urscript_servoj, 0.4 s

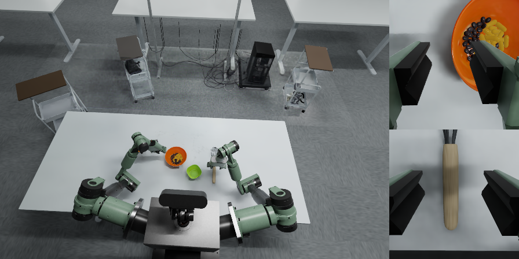R joints 136 -98 -98 -105 7 138 34, 377 -177 95, 17 -1 -98, -4 -100 1, 49. L joints 47 97 -74 -108 -25 123 -54, 458 203 123, 22 -27 -94, -1 -96 27, 34. Camera -187 -33 1391, 55 1 -83, 5 -100 2
servoj([2.3676, -1.7063, -1.7041, -1.8405, 0.1291, 2.4059, 0.5932]) # right
rq_move(88) # right
servoj([0.8157, 1.6891, -1.2849, -1.8900, -0.4428, 2.1405, -0.9463]) # left
rq_move(142) # left

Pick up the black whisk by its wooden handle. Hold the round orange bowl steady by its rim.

servoj([2.3350, -1.7046, -1.7141, -1.8309, 0.1262, 2.3566, 0.5917]) # right
rq_move(81) # right
servoj([0.8089, 1.6909, -1.2971, -1.8268, -0.4712, 2.1198, -0.9364]) # left
rq_move(133) # left
